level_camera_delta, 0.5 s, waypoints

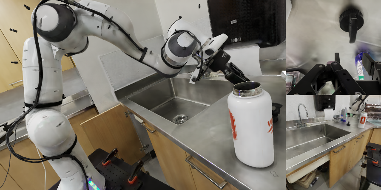R 317 244 482, 51 80 -31, 51 1 86, 44. Camera 400, -10 31 95, 95 32 0

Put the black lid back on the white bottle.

R548587498506487512499
